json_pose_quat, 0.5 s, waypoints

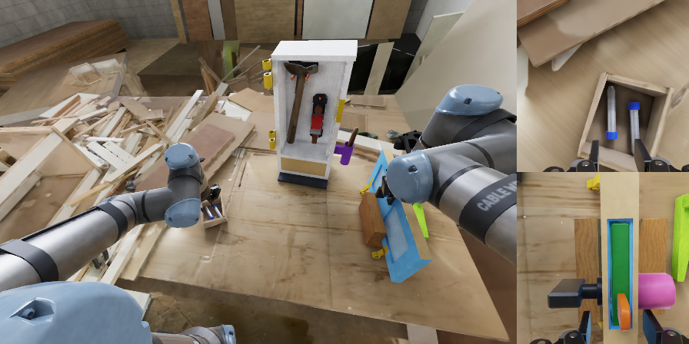R 462 -275 200, 0 0 -100, 2 -100 0, 50. L 447 333 100, 15 14 -98, 67 -74 0, 35. Camera 73 6 734, 65 19 -74, 17 -98 -10
{"right": {"position": [0.462, -0.275, 0.200], "rotation": [0.000, 1.000, 0.010, 0.001], "gripper": 0.050}, "left": {"position": [0.447, 0.333, 0.100], "rotation": [0.038, -0.927, -0.359, -0.096], "gripper": 0.035}}

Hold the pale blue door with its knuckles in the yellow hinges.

{"right": {"position": [0.462, -0.275, 0.190], "rotation": [0.001, 1.000, 0.014, -0.001], "gripper": 0.009}, "left": {"position": [0.448, 0.333, 0.100], "gripper": 0.036}}
